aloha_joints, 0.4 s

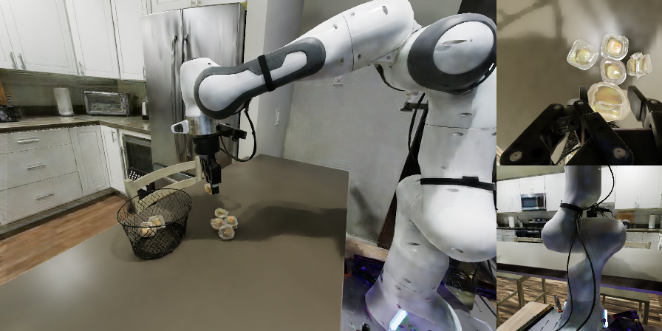R joints 10 7 1 -107 -4 108 -39, 554 98 131, -9 -8 -99, -79 61 2, 48. Camera 223 559 408, 40 -85 -34, -89 -44 7
[0.179, 0.121, 0.021, -1.866, -0.062, 1.879, -0.687, 0.54]

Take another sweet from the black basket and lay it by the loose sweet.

[0.145, 0.011, -0.004, -2.092, -0.111, 2.024, -0.859, 0.53]
